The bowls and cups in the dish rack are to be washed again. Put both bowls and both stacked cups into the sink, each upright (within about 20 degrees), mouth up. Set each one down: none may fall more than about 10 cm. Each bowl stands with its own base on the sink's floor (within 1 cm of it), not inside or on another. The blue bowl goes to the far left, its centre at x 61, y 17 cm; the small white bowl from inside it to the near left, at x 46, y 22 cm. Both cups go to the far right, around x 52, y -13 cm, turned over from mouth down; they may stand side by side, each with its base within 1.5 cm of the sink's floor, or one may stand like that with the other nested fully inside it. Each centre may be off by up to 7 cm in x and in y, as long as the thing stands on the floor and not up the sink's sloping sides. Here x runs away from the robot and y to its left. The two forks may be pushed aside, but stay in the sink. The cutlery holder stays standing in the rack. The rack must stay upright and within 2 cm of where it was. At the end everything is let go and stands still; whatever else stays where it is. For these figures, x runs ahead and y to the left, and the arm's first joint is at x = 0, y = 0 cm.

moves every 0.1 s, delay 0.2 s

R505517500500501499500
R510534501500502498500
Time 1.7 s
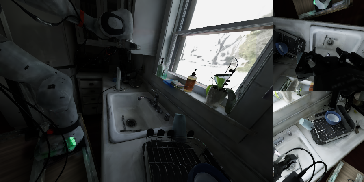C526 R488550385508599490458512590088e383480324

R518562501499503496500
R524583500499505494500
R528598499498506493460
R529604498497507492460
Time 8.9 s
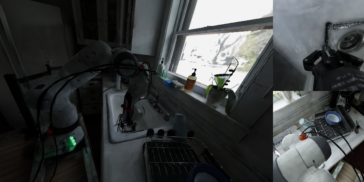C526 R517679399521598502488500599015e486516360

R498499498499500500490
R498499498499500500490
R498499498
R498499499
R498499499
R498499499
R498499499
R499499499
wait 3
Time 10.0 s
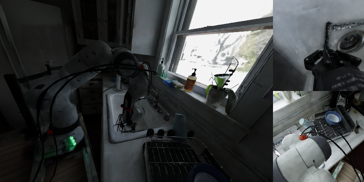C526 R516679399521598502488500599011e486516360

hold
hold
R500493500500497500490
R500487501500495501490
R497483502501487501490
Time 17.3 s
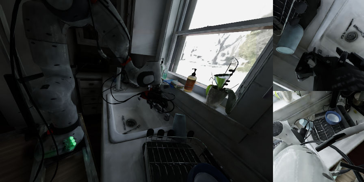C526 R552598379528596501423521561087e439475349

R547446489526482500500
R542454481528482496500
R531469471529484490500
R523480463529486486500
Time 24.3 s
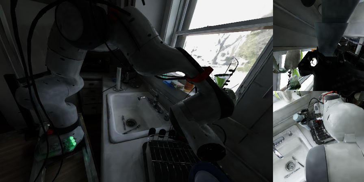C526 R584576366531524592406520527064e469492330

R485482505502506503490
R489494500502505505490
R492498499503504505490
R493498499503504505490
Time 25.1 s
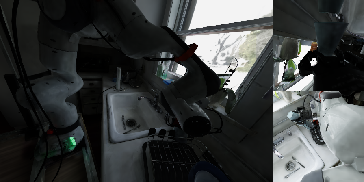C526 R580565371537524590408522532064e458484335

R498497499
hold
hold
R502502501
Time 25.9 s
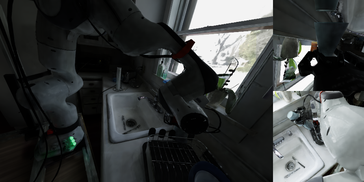C526 R579564371538524589408520534064e456482335

R499497514496498500490
R496493528493496501490
R490487554486493502490
R484481574481490502490
R477478587476488502490
R473477592474487502490
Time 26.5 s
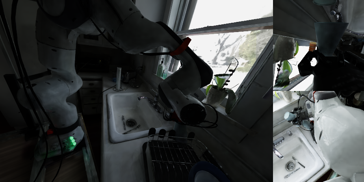C526 R578563380535530589407521530064e454481338

R470481590472488501490
R469486586472489501490
R466493583471490500490
R464498581470490499490
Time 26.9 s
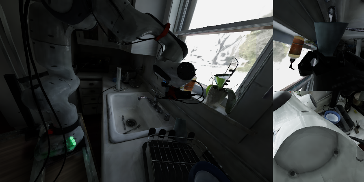C526 R570558409523552582404524512064e446477346

R460505578470491498490
R456509575469492497490
R450518567469494495490
R445524560469496493490
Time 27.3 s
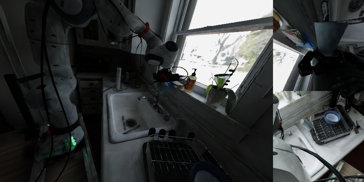C526 R557557435516575565403525495064e440476353

R441534548471498491490
R438543538472499490490
R438552527472499489490
R440557520472499488490
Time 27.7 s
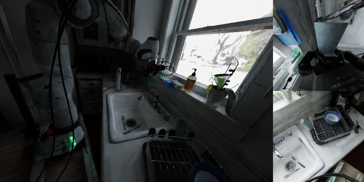C526 R538564455518590539405527482064e437476358

R444566511472499487490
R447573503471499486490
R457581489471498486490
R466584479472498486490
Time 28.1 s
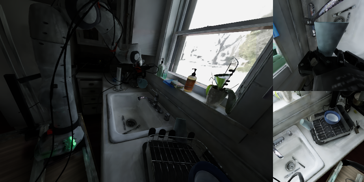C526 R517581463528595513409531472064e436477364

R480586467474497487490
R490586459476497487490
R503583451477497487490
R510581446477497488490
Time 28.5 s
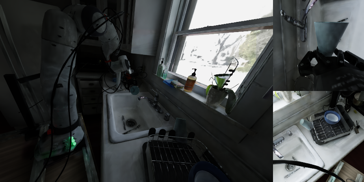C526 R503607457540591488414533461064e439482373

R521576442476497488490
R529572440475497489490
R543562438474497490490
R554554439474497491490
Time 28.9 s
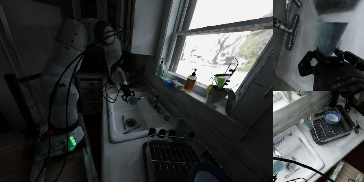C526 R503631440549582469418531452064e446490384

R565545441474497492490
R570540442474497493490
R571536442472497494490
R570535441471496495490
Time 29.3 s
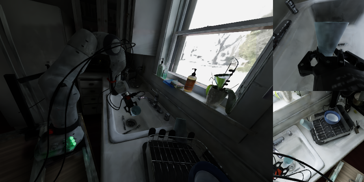C526 R516648419554568450420523444064e454502393

R563534442470495496490
R558534443469495497490
R546535456474495497490
R538536469479495498490
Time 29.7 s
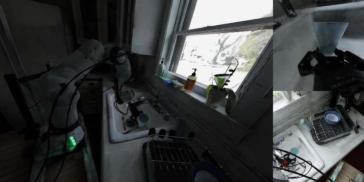C526 R533657399557550435421511439064e462517398

R529534484486496499490
R523529493490496499490
R519523499493496499490
R517517501494497500490
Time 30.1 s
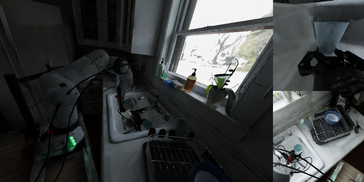C526 R541667387559537428422502437064e466532402

R514511501495497500490
R512506501496497500490
R510504501496497500490
R509504500496498501490
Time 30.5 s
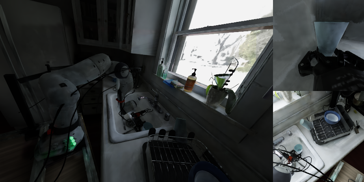C526 R543671387560535428423501436064e467539403

R508504500496498501490
R508504499497498501490
R507504499497498500490
R505504499
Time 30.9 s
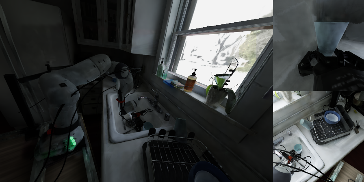C526 R544671388560534428423500436064e467539403

R502505499
R501505499
R500505499
R500505499
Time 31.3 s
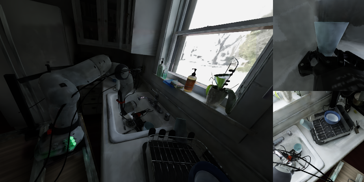C526 R546671387562532428424499435064e468541404

R499505499
R499505499501500501516
R499505499501500501516
R499504500501500501516
R498503501502500501510
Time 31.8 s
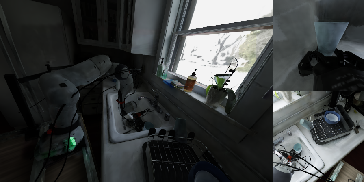C526 R546671387562531428424499435067e468541404

R494497508
R489490514
R480480529503501501500
R471469540505503501500
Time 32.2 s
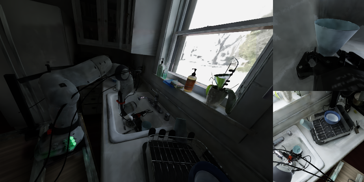C526 R545673387562532428424498434080e468542403

R464457558515508504500
R459449571524513507500
R457443579532516509500
R457442579537517511500
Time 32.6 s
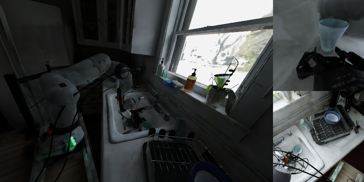C526 R540670401559540430423503436080e466537403

R458438572538516512500
R457436565537515511500
R457428556533512509507
R455422549530509507507
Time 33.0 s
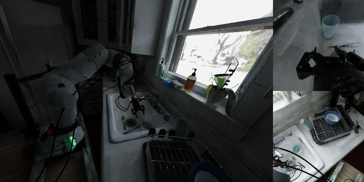C526 R531656428545568443414516452080e464519398

R455415540525506504507
R455410533522504502500
R459405523519502500500
R462402516517500499500
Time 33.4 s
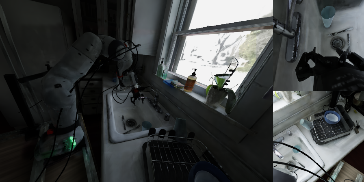C526 R524634448537586464409524466087e460503388

R475400504517500501500
R486400495518500503500
R506405480519501506500
R520412470520501508500
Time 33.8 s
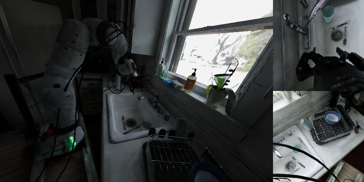C526 R519606458538590480410532471087e449488377

R534424460521502511500
R541434455521502512500
R547446451521502513500
R551453450521502513500
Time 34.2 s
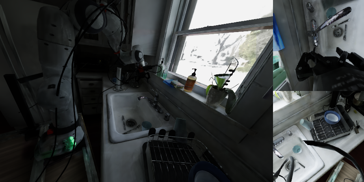C526 R530579452530595498407529480087e441479364

R551461448523502512500
R550467444525503511500
R544477437526504509500
R539484432527505507500
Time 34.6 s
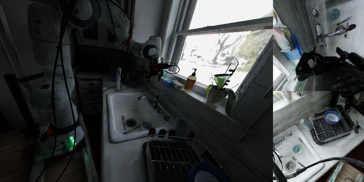C526 R550564434520596519403522489087e440477356

R531496428529506504500
R524504426530506501500
R516516424529507499500
R511524423529508497500
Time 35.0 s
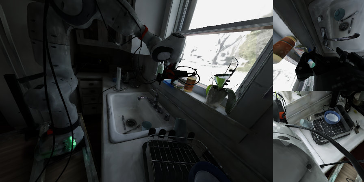C526 R566560410517589543402518501087e443477350

R508529424528509497500
R508531424528509496500
R510535427528507497500
R514537430527506498500
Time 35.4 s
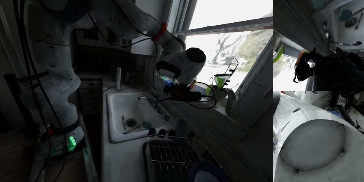C526 R574567382524573564403519515087e447478343

R515536446523503500500
R518532461519501501500
R517518484513500500500
R514505501508499499500
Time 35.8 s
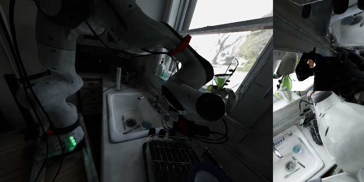C526 R576580358529556577404515525087e456483335

R510495510505499499500
R505488513504499499500
R503487512503500499500
R501489511503500499500
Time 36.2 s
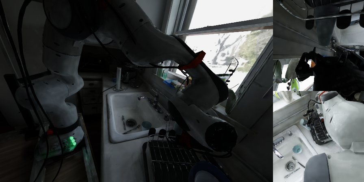C526 R580586353528552581404513526087e464488331

R500492509
R498494506
R497496502
R497497499
